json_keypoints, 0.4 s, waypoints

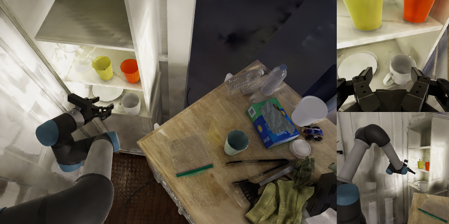R 672 192 146, 72 -42 -55, -48 -88 5, 68. Camera 196 -82 997, 45 0 -89, 0 -100 0
{"arm": {"points": [585.0, 242.4, 212.0, 692.6, 230.2, 144.2, 650.7, 153.2, 148.2]}}

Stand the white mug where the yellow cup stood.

{"arm": {"points": [585.3, 224.7, 144.1, 682.4, 200.1, 74.2, 663.2, 158.6, 77.1]}}
